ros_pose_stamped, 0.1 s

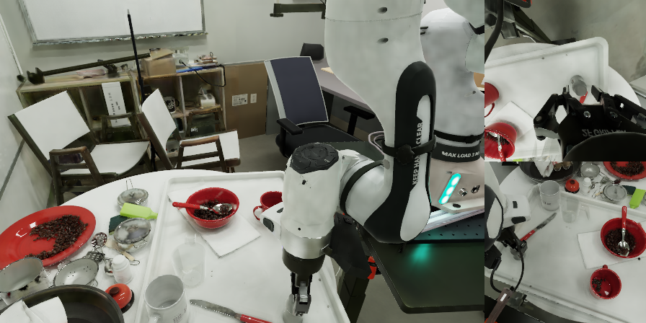R 343 190 75, -1 0 -100, 13 99 0, 55. Camera 469 560 626, -3 -86 -51, -100 4 0
pose: {position: {x: 0.3426, y: 0.1903, z: 0.0752}, orientation: {x: -0.064, y: -0.998, z: 0.000, w: 0.006}}
gripper: {position: 0.0546}

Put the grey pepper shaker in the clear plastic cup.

pose: {position: {x: 0.3467, y: 0.1916, z: 0.0721}, orientation: {x: -0.063, y: -0.998, z: -0.001, w: 0.003}}
gripper: {position: 0.0542}
